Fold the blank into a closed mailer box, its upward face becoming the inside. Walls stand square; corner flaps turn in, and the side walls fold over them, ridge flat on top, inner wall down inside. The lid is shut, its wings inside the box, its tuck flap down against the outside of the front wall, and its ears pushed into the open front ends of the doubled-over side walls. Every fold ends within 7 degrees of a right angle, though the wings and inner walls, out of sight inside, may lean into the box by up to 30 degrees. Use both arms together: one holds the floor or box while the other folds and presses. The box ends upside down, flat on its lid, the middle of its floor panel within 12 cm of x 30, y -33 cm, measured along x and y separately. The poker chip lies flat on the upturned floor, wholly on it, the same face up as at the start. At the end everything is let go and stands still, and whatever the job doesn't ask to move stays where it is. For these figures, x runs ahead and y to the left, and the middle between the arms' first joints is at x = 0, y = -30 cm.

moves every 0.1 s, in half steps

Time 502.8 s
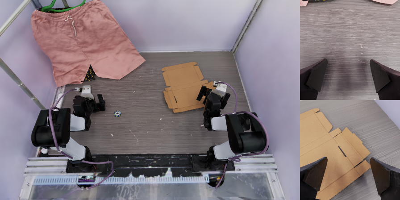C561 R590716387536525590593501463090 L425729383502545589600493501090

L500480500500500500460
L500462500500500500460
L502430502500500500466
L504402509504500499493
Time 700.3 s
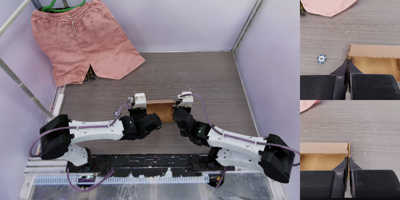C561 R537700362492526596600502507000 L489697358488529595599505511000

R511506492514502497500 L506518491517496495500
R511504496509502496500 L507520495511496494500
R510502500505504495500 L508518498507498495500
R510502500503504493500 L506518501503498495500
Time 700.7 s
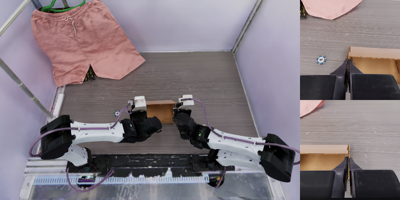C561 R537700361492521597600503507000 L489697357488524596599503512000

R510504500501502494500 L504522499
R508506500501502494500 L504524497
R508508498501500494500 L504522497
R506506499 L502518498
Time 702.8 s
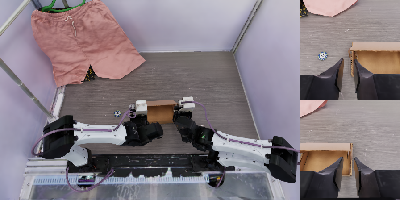C561 R537696357490520597599502510022 L490698352489526596599507510022

R513464481499508496500 L507442484506496489500
R517482491497508494500 L500458492504496491500
R516490497497508494500 L502466498504496491500
R512490500500508498500 L508466500506496489500
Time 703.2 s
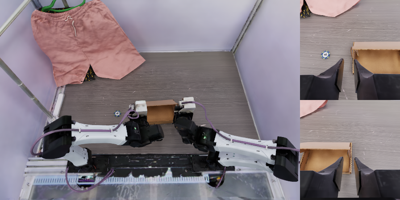C561 R538694355491521597600500509022 L488696350487526596599509511022

R510486500500506500500 L513466502507498486500
R508484500 L515466503507498486500
R506484501 L515468503507498486500
R504486501 L515470503506498487500
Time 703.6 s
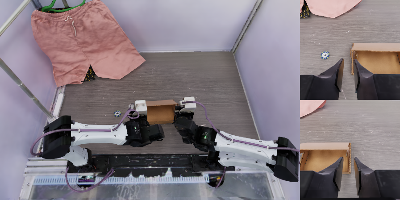C561 R539693355492521597600500508022 L489694351487525596599506512022

R504492501 L511478502504498491500
L502490502
hold
hold
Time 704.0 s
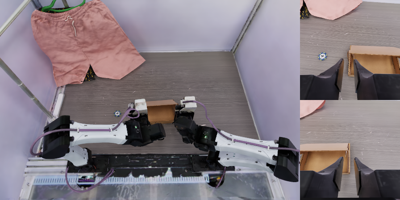C561 R539693355494521597600500507022 L490692351487524596599502512022

hold
hold
R490498512493492497479 L495502497496504501478
R482496524487482494479 L493500495494508501478
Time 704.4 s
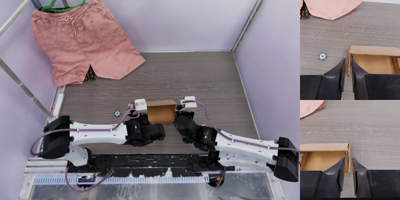C561 R539692356493522597600501507007 L490691351488524596599502512007

R466492545472464491487 L486502493486516503487
R451494561460446485500 L483510487480524504500
R438506557456436482500 L480518483471532508500
R429520543456428482500 L482522479465540509500
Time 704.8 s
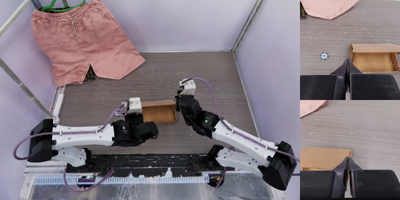C561 R536688368483536592598499518000 L487688349497529596600500503000

R427548514460432483500 L484526481462544512500
R433560499465440487500 L486532478460546514500
R441574489469452488500 L494540479462546514500
R451580487471460489500 L500550478462546516500
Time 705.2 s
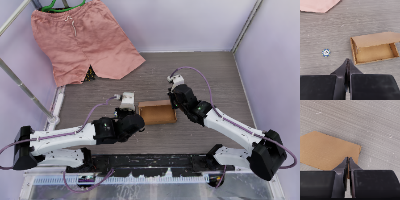C561 R528698370468555577591497540000 L482687347511543590599500488000

R466580484476472492500 L506564476465542517500
R478578482480480494500 L510572478467540517500
R488576478478486492500 L517582480468538514500
R493582473473490489500 L519588484470534514500
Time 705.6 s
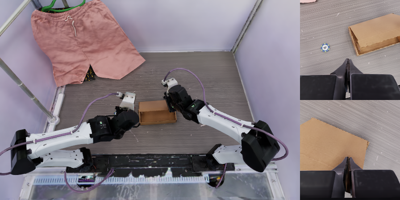C561 R526708368466565568589497546000 L481694345518555581597504475000

R495586466467492486500 L526586487471532510500
R497584462462492483500 L537584489474532505500
R497572466465494487500 L537580491476528505500
R492554471472494491500 L535574491478526502500
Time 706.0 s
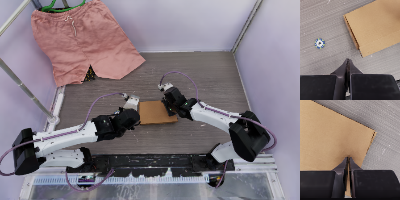C561 R527720365473578557588495547000 L483703344522565572594506466000

R489540478481494498500 L533560493482524500500
R488532480486494501500 L529554494485520499500
R487526484488494502500 L526546495487518498500
R487524484491494504500 L524540495489516498500
